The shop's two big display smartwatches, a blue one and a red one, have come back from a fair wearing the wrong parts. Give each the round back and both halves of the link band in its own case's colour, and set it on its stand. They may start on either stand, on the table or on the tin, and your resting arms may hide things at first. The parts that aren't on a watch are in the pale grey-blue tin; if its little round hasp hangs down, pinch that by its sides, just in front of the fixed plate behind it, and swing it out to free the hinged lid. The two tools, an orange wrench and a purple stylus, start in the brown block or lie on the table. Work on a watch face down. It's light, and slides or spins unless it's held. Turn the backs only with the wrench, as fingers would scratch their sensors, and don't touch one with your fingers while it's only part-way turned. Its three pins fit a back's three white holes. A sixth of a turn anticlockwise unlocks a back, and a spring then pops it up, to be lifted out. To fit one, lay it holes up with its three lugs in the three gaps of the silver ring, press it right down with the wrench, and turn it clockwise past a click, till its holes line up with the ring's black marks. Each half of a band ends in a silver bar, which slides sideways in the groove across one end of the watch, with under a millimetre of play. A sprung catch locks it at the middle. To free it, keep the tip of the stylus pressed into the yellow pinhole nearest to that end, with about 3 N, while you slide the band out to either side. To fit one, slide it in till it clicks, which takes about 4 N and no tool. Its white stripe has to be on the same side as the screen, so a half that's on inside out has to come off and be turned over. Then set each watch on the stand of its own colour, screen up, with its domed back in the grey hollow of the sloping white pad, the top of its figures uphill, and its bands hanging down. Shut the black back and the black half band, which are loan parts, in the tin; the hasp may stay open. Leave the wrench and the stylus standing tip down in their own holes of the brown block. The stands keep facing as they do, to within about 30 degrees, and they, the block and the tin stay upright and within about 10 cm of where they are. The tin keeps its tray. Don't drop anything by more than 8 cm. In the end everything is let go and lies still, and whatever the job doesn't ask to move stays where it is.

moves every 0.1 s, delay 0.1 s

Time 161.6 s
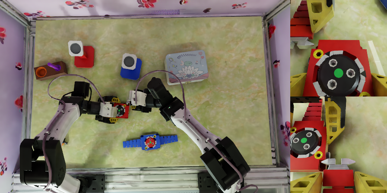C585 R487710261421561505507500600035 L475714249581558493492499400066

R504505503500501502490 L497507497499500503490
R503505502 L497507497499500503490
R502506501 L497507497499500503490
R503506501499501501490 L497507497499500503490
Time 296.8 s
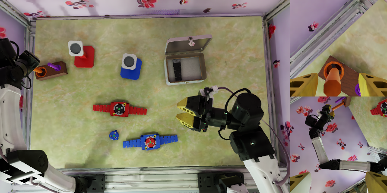C585 R528647249404524516513586450062 L384683296463584539568496573045

L502514493495498502500
L502511493495498502500
L502510493495498502500
L502510493496498502500
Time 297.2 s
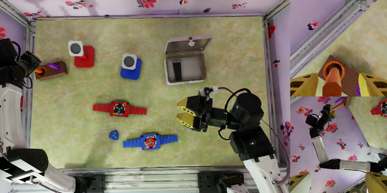C585 R528647249404524516513586450062 L384684296463585538568497573045

L502510493496498502500
L502509493496498502500
L501505495497498502500
L499502497
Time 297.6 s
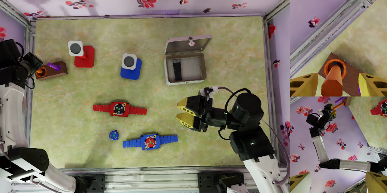C585 R528647249404524516513586450062 L384686295462585535568500574045

L499502497
L499503497
L500502498
L500502498
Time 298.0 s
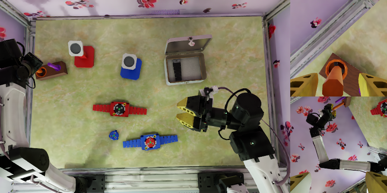C585 R528647249404524516513586450062 L384686295460585535567501575045

L500502498
L500501498
L501500498
L501500498
hold
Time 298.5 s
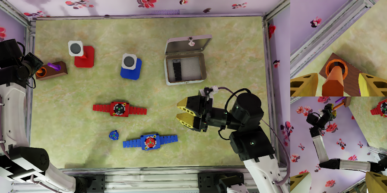C585 R528647249404524516513586450062 L384687294460585534567501575045

hold
L500500499500500499462
L500499500500500500462
L500499500500500500481
